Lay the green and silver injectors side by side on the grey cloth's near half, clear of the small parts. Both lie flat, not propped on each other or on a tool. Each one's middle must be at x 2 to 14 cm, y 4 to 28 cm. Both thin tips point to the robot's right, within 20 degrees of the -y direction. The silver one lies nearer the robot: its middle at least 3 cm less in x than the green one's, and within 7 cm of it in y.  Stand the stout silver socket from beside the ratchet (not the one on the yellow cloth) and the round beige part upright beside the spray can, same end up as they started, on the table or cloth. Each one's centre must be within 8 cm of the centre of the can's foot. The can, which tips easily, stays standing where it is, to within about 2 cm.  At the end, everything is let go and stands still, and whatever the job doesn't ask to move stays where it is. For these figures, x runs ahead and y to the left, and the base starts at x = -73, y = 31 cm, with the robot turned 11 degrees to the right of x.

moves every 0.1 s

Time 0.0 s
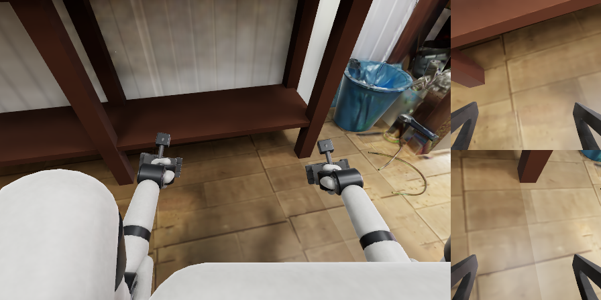C546 R590657383517568572597475501089e578600268 L444651386484565574598522501089e457599269

R498498499499499499500 L501498499499502500500
R495497498498497499500 L502497496498504501500
R491489497497493498500 L504489492494512502500
R487485496495490497500 L507483488492518502500
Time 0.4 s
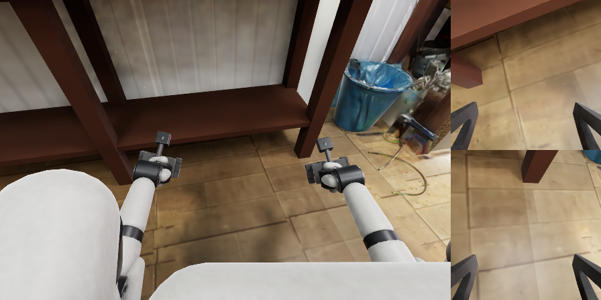C546 R589654382515569571596474506089e580600267 L445650384489568573597522493089e454598268

R483477494494487494500 L505475485490523504500
R481473492492484493500 L504472484488526505500
R480468493492483492500 L505469484488527505500
R483467493492483492500 L503469484488527505500
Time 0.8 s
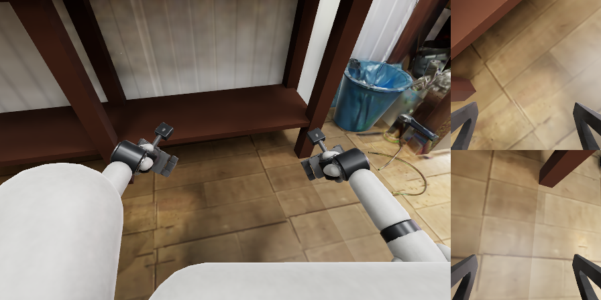C546 R580642379505576565589467531089e591593268 L449637378513580559585521452089e434585267

R481467493492482492500 L503470483488527505500
R482467492491482492500 L503469483488527506500
R482467493492483492500 L504468484489527505500
R482465494492483492500 L505467486489527505500
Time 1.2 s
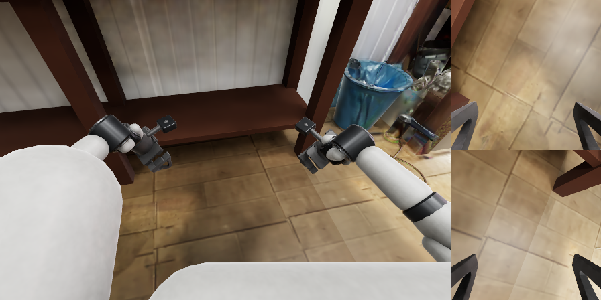C546 R571629376498583555574464557089e602580275 L452626370527590535559513421089e421566270

R481466493492483492500 L503467486489527505500
R483464494492483492500 L503467486489527505500
R483464495492483492500 L500469486492526506500
R483464495493483492500 L502470486494527506500
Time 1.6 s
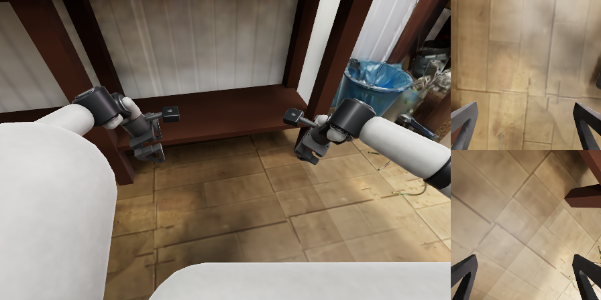C546 R562616372494590543554467578089e607561283 L455612364531595510523503403089e417550273

R484463496493483492500 L503472485498528506500
R484463496493483492500 L503474486502528506500
R483463497493483492500 L503475484503529507500
R482463497493483492500 L505474484503530507500
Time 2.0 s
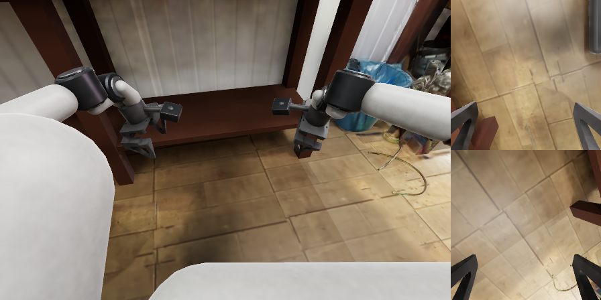C546 R555603368495595530530473592089e607541290 L456601358525597501483505402089e415542272

R481463497494483492500 L504474485503529507500
R478463497494482493500 L504474485503529506500
R477464496493482493500 L504473486504529506500
R478465495492482492500 L504472486504529506500e500476497
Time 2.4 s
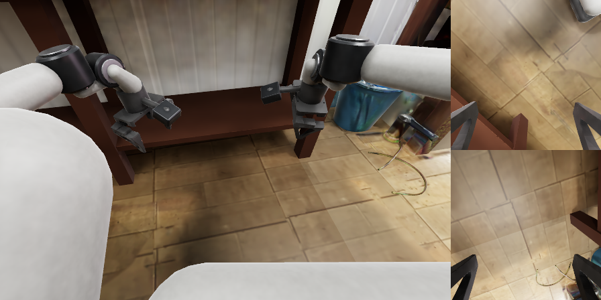C546 R548588366499598518504482598089e602525293 L459591352516599497443507418089e414535271

R477466494492482492500 L505473485504529506500e501476499
R477466494493482493500 L504472486504529506500
R480470495494484494500 L502472487504528507500
R483475495494486494500 L504473487504528506500
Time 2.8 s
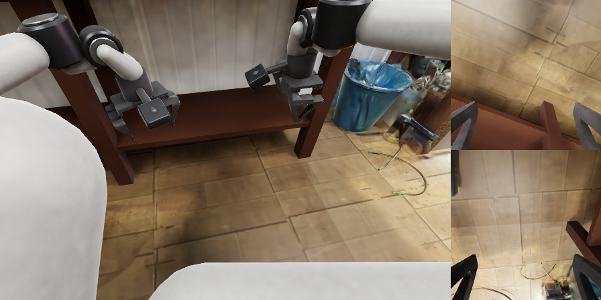C546 R540575363505600508480493598089e596514294 L460580347506600498415504448089e414528271

R487484496495489495500e484479502 L504477489503524505500e505481502
R489489497496492496500e485480500 L505481491502520504500e506479502
R493492498498494498500 L503486495502513502500
R494493499499495498500 L503490498502509501500
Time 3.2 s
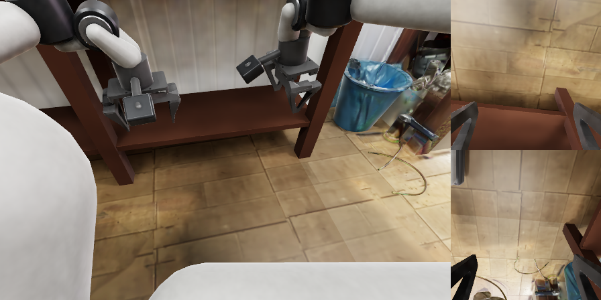C546 R536569362509599505470498595089e592508294 L462572343500600501405500470089e416522271

R497499498498498499500 L501497498500504501500
R498502499e495495500 Le502495501
R498503499e496495499 Le502495500
R498502500
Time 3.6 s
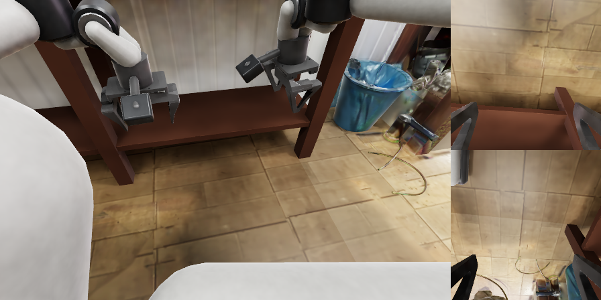C546 R536569362509599503470500595089e591506294 L461572343499600500404499472089e416520271

R497502500 L502501501
R498503500 L501502501
R499503500 L501502500
R500502500
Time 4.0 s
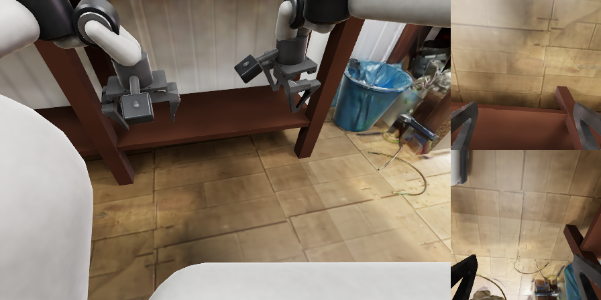C546 R536569362510599504469499595089e591506294 L462571343499600500404500472089e416520271

hold
R500494500e500493500 L500494500e500493500
R500487500e500486500 L500487500e500486500
R500481501e501481501 L501480501e499482500
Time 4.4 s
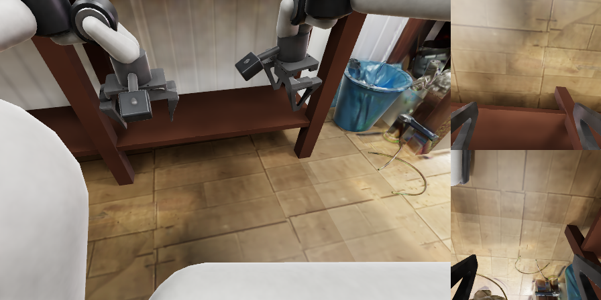C546 R536567362509599503469500595089e590504294 L461570343499600500404499472089e417518271

R499479501e502479503 L502478501e498480501
R499478500e503476504 L501478499e497478501
R500477500e502475503 L501478499e497477501
R499477499e503476503 L501478499e497477501
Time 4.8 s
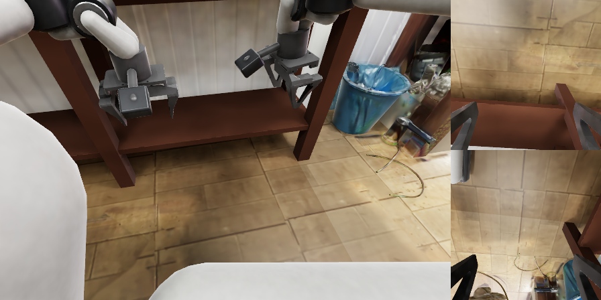C546 R536567362510599504469500595089e590504293 L462569343500600500404500472089e417518271

R500477499e503475504 L500478499e497476501
R500477500e503475503 L500478499e497476501
R500477500e503475503 L501478499e497477501
R500477500e503475504 L501478499e496477501
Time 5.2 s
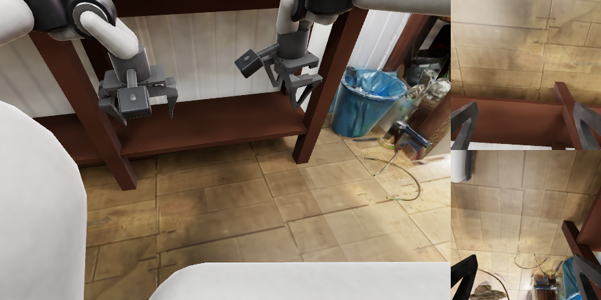C546 R536566362509599504469500595089e590504294 L461569343499600500404500472089e417517271

R500477500e503475503 L501477499e497476501
R500478500e503476504 L501478499e497477501
R500478499e504474504 L500478499e496476501
R500477499e503475504 L500478499e497476501
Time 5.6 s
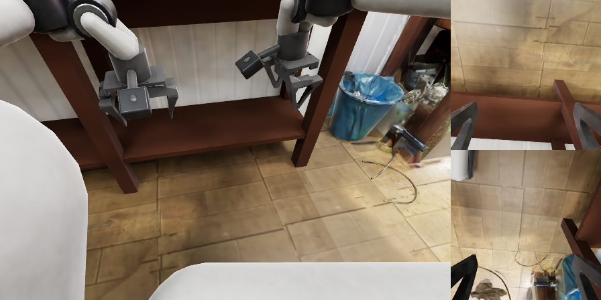C546 R536567362510599503469500595089e590504294 L461569343499600500404500472089e417518271

R499476500e503475503 L501477498e497476501
R500477500e503476503 L501478499e497477501
R500477499e503475503 L500477499e497476501
R500477499e503475503 L501478499e497476501
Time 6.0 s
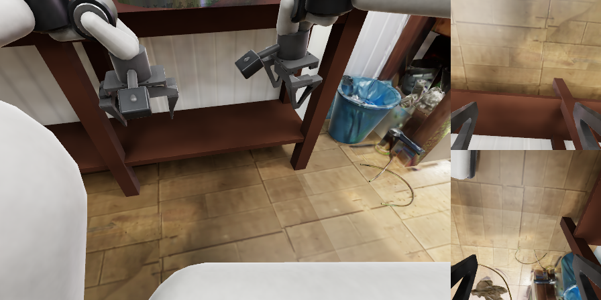C546 R536567362509599504469500595089e590504294 L462569343499600500404500473089e417517271

R500477500e503475503 L501478500e497477501
R500477500e503474504 L500478500e496477501
R500477500e503475503 L500478499e497477501
R500477500e503475503 L501478498e498476500
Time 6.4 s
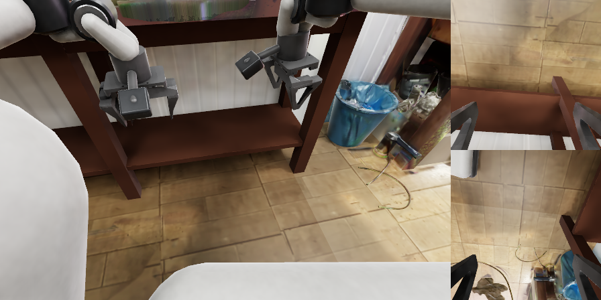C546 R536567362510599503469500595089e590504294 L461569343499600500404500473089e417518271

R499477499e503476503 L501478499e497477500
R500477499e503475503 L500477499e497476501
R500477500e503475503 L500478499e497476500
R500478500e503476503 L500478499e497477501
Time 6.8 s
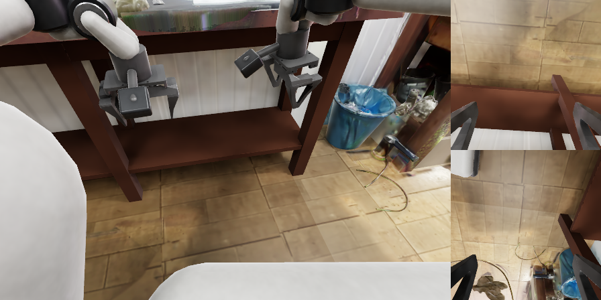C546 R536567362509599504468500595089e590504294 L462569343499600500404500473089e417517271

R501477500e503475504 L500478499e497477501
R500477500e503475503 L500478499e497477501
R500478500e503476503 L501478499e497477501
R500477499e504475504 L500478499e497476501
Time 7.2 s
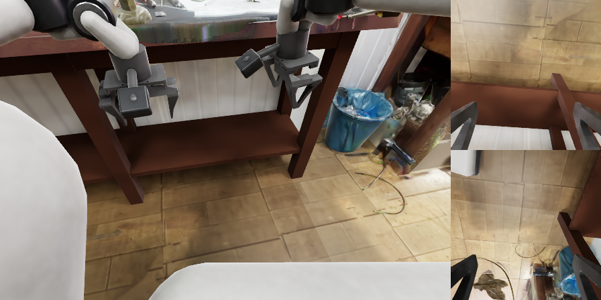C546 R536567362510599503469500595089e590504294 L462569343500600501404500472089e417518271

R500477500e503475503 L500478499e497476501
R500476499e503475502 L501478498e498476500
R500477500e503476503 L501478499e497477500
R500477500e503475503 L500477500e497477501
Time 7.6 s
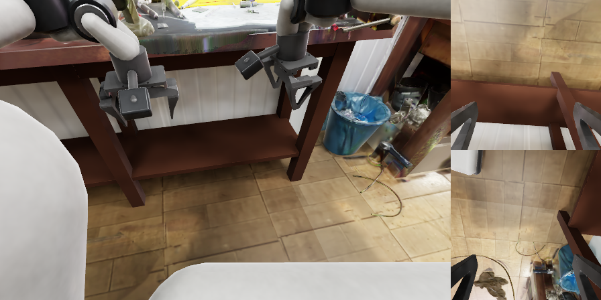C546 R536567362510599503468500595089e590504294 L462569343500600500404500473089e417518271

R501477500e503475503 L500478499e497477501
R500477500e503476503 L500478499e497477501
R500477499e503475504 L500478499e497476501
R501477499e503475503 L500477499e497476501
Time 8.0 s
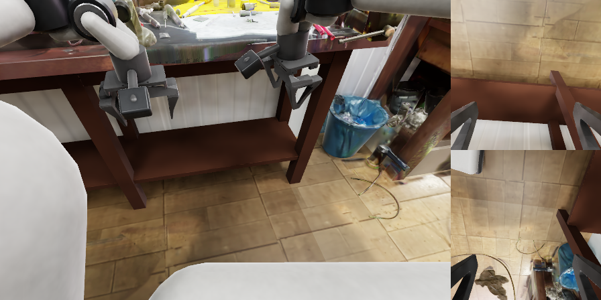C546 R536567362510599504469500595089e590504294 L462569343499600500404500473089e417517271

R500477500e503475503 L500478499e497477501
R501477500e504474504 L500477499e496476501
R501477500e503475503 L500478498e497476501
R500477500e503475502 L501478499e498476501
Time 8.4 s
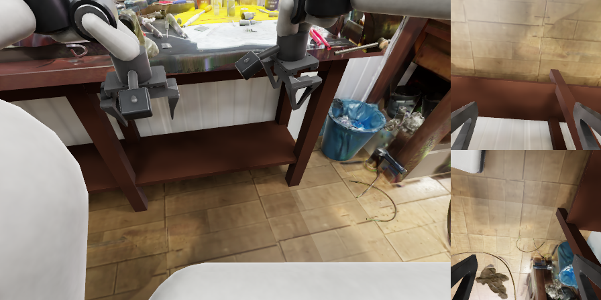C546 R536567362510599503469500595089e590504294 L462569343500600501404500473089e417518271

R500477500e503476503 L501478499e497477501
R500477500e503475503 L499478500e497476501
R500477500e503475503 L499478499e497476500
R500477499e503476503 L500478500e497477500
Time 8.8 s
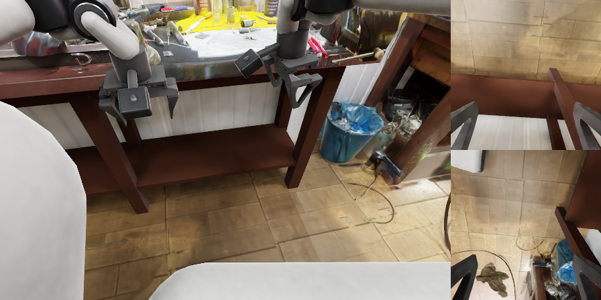C546 R536567362510599504469500595089e590504294 L461569343499600500404499472089e417517271

R500477499e504475503 L500477499e497477501
R501477500e503475503 L500478498e497476500
R500478500e503476503 L501478499e497477501
R500477500e504475504 L500477499e497476501
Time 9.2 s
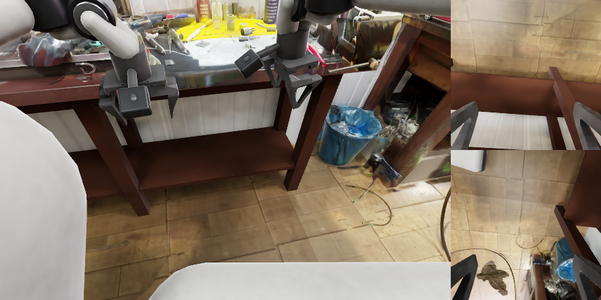C546 R536567362509599504469500595089e590504294 L462569343500600500404500472089e417517271

R501477500e503475503 L500478499e497476501
R500476499e503475502 L501478499e498476501
R500477499e503476502 L501478499e497477501
R501477500e503475503 L500478499e497477501
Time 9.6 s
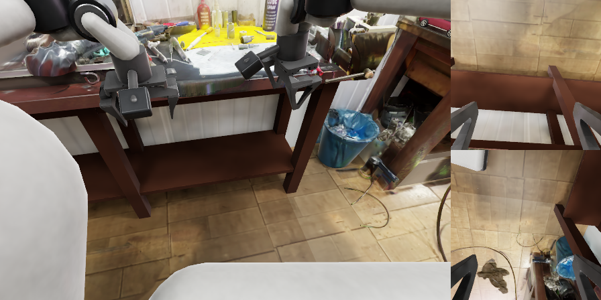C546 R536567362510599503468500595089e590504294 L462569343500600500404500473089e417518271

R500477500e503475503 L500478499e497477500
R500477500e503476503 L500478499e497477501
R500483500e503481503 L499484499e497482501
R501490500e503488503 L500491499e497489501
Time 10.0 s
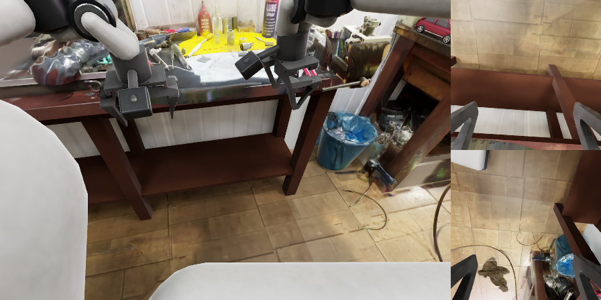C546 R536567362510599503468500595089e590505294 L462569343500600501404500473089e417518271

R500495500e503494502 L500497499e497495501
R500497500e503496503 Le497497500
Re503497503 Le497498500
Re503497502 Le497498501
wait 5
R500492499e500492500 L500492500e500492500
R500485499e500485500 L500485500e500485500
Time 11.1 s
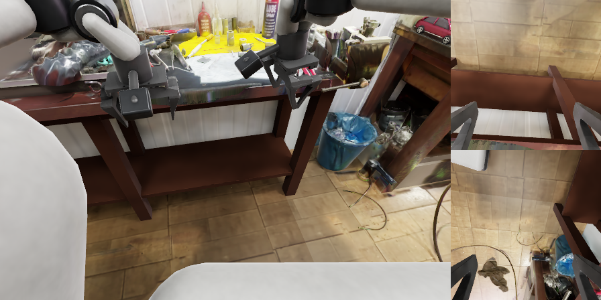C546 R535566362509600504469500595089e590503294 L462569343500600500404500473089e417517271

R500480500e501480500 L499478502e499480500
R501480501e502478503 L499476503e497479501
R501480500e503476503 L500477501e497477502
R501479499e502474502 L499477500e498476501
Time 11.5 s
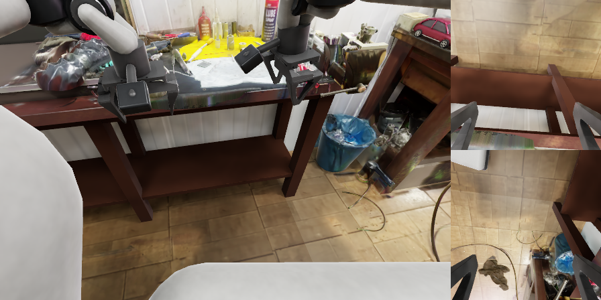C546 R536564362509599504469499595089e590502293 L462566343500600500404500472089e418515270

R501479499e503475503 L499478501e497477501
R501480499e503474504 L499477501e497476502
R501479500e503475503 L499477500e497476501
R500478500e502475502 L500477500e498476501
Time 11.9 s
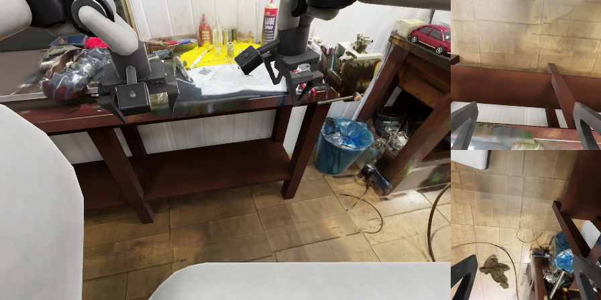C546 R536564362509599504469499595089e590503293 L462567343500600500404500473089e418516270

R500479500e502476503 L499477501e498477501
R500478500e503475503 L499477501e497476501
R501478500e502475502 L499477501e498476501
R501479500e503475503 L499477501e497477501
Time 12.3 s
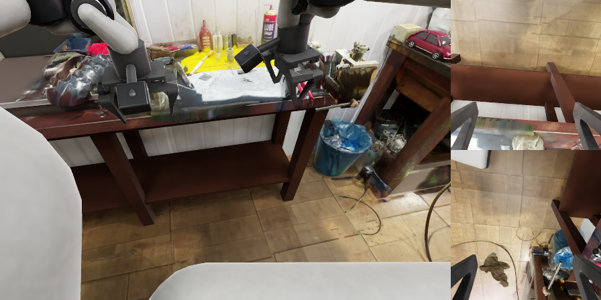C546 R535564362509599504469499595089e589502293 L462567343500600500404500473089e418515270

R501479500e503474503 L499477501e497477501
R501486500e502482503 L499485500e497483501
R500492500e502489502 L500492500e498490501
R500498500e502496502 L500497500e499496501
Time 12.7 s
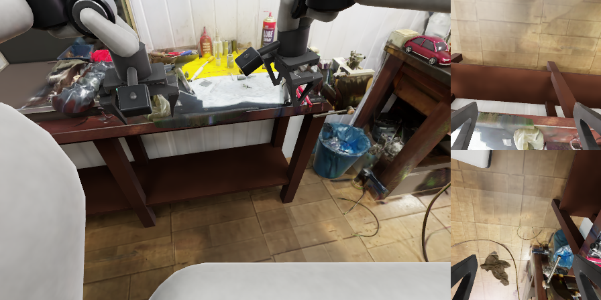C546 R536566362510599503469500595089e590503293 L462568343500600500404500473089e417517271

Re502498501 Le499498501
Re502498501 Le499499501
hold
hold
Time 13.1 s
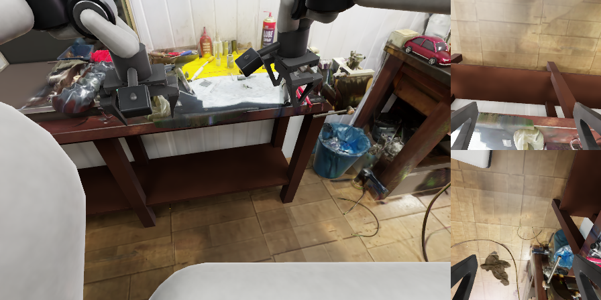C546 R536566362510599503469500595089e590504294 L462568343500600500404500473089e417517271

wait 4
B505499500
B509498502
B514497503
B517496503
B518495503
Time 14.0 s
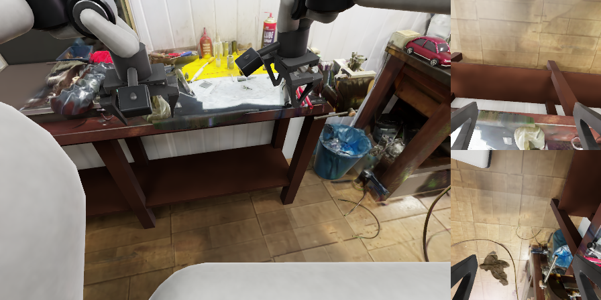C546 R536566362510599503469500595089e590504293 L462568343500600500404500473089e417517271

B519495503
B519495503
B519495504
B518495504
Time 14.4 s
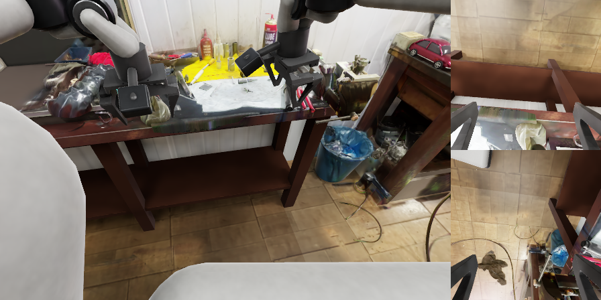C546 R536566362510599503469500595089e590504293 L462568343500600500404500473089e417517271

B518495504
B518495503
B518495503
B519495503
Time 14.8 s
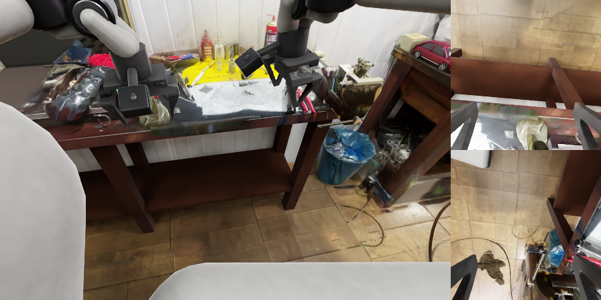C546 R536566362510599503469500595089e590504293 L462568343500600500404500473089e417517271

B519495504
B519495504
B519495504
B518495504
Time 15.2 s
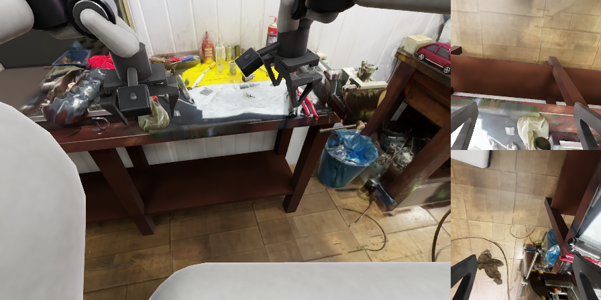C546 R536566362510599503469500595089e590504293 L462568343500600500404500473089e417517271

B518495504
B518495503
B518495503
B518495503
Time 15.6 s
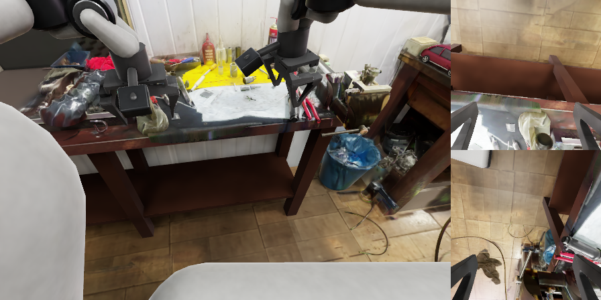C546 R536566362510599503469500595089e590504293 L462568343500600500404500473089e417517271

B519495503
B519495504
B519495504
B518495504
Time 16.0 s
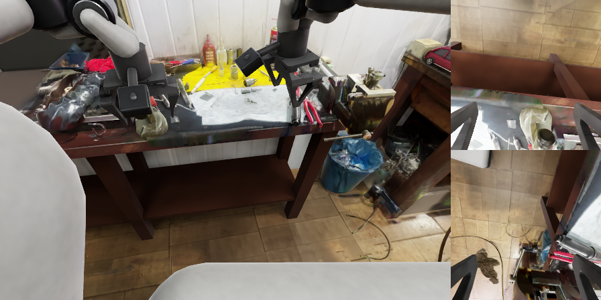C546 R536566362510599503469500595089e590504293 L462568343500600500404500473089e417517271

B518495504
B518495503
B518495503
B519495503
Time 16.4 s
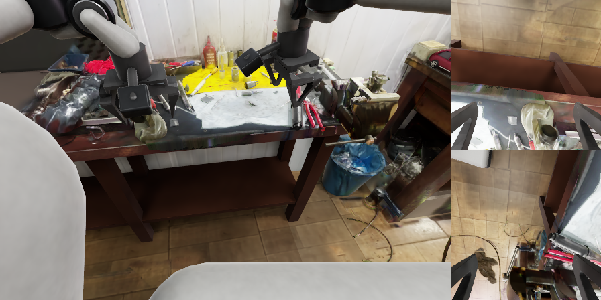C546 R536566362510599503469500595089e590504293 L462568343500600500404500473089e417517271

B519495504
B519495504
B518495504
B518495503
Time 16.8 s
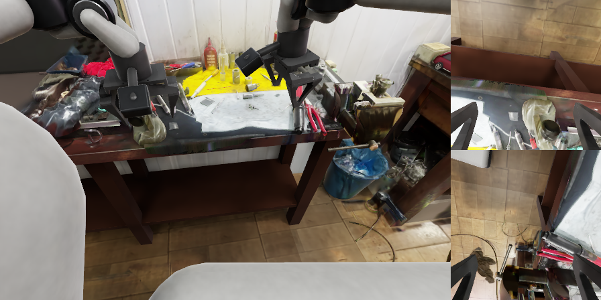C546 R536566362510599503469500595089e590504293 L462568343500600500404500473089e417517271

B518495503
B518495504
B519495504
B519495504
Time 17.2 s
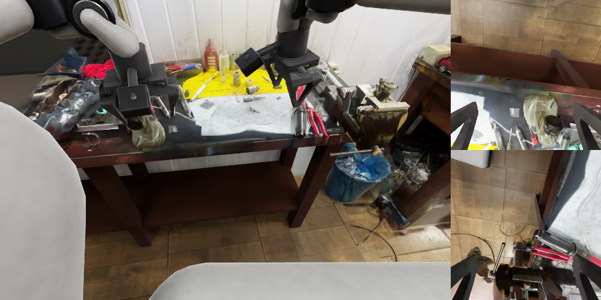C546 R536566362510599503469500595089e590504293 L462568343500600500404500473089e417517271

B519494503
B518494503
B518495504
B518495504
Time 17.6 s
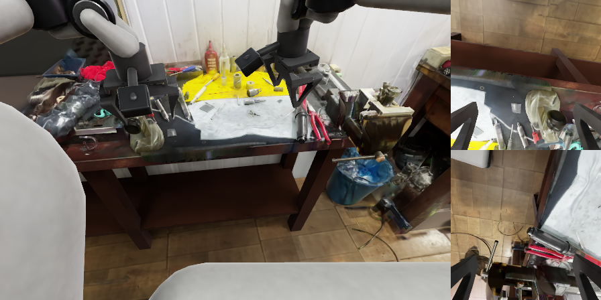C546 R536566362510599503469500595089e590504293 L462568343500600500404500473089e417517271

B518495504
B518495503
B519495503
B518495503
